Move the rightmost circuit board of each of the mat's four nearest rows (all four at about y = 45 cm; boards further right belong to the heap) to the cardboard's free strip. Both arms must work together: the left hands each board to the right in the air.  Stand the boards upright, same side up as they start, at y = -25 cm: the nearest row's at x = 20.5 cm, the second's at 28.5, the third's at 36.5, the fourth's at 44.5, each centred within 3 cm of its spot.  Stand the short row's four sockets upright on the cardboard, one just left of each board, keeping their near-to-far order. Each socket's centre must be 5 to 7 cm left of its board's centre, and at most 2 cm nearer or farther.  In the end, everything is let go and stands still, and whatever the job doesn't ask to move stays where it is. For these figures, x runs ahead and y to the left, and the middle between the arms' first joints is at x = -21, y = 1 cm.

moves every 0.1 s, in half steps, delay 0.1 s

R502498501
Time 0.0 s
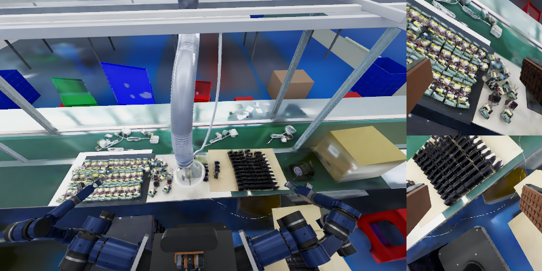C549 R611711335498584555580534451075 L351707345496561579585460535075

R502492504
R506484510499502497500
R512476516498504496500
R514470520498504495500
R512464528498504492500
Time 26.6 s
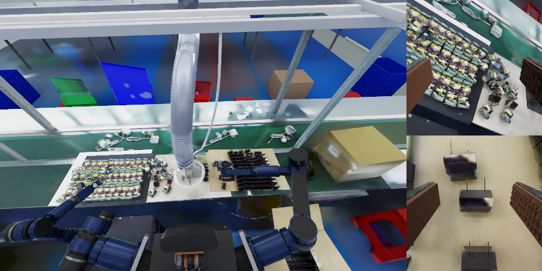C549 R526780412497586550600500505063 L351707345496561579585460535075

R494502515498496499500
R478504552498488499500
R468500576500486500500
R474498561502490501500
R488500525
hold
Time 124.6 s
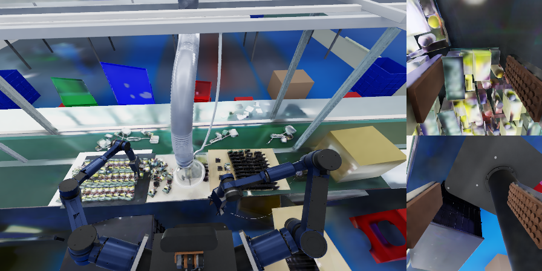C549 R510755322485598490554500416060 L370790396500600491501491400054

L500506500
L500504500
L500504500
hold
hold
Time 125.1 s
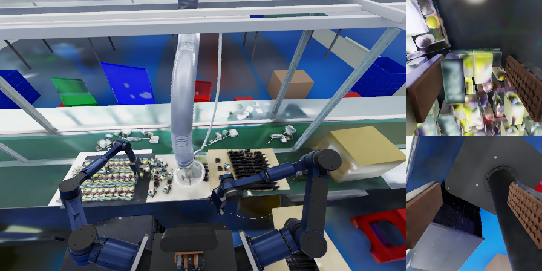C549 R510755322485598490554500416060 L370791396500600491501491400054

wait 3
L500500500500500500495
L500500500500500500495
L500502500500500500490
L500500500500500500490
L500500500500500500490
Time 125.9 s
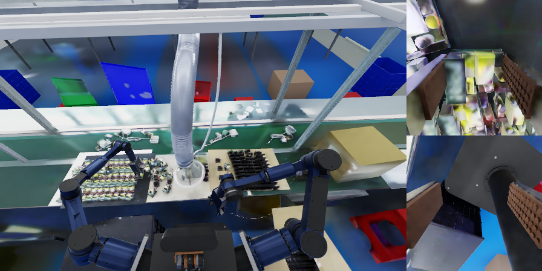C549 R510755322485598490554500416060 L370791396500600491501491400046

L500500500500500500490
L500500500500500500495
L500500500500500500495
L501488498500500500495
L504476498500500500505
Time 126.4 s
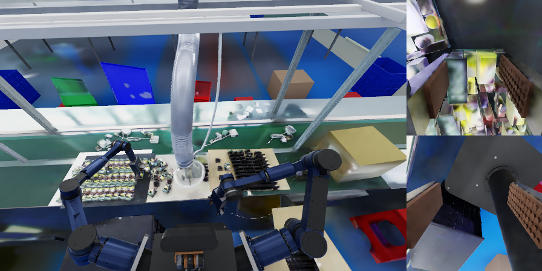C549 R510755322485598490554500416060 L370791396500600491500491400044

L504472500
L504472500
L503480499
L503480499
L504474500
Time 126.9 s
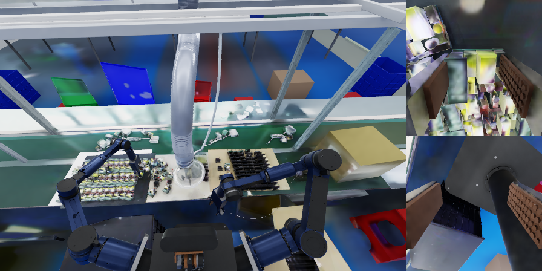C549 R510755322485598490554500416060 L372785396500600491500491400044

L504472500
L503472499
L503480499
L502492501
hold
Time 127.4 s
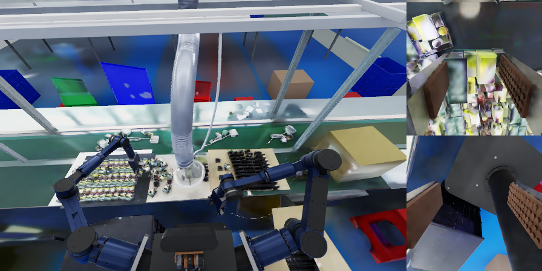C549 R510755322485598490554500416060 L372779396500600491500491400044

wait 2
L506498497500504500500
L523496492501512498500
L545492486504522498500
L565486479505534496500
L581482468506544494500
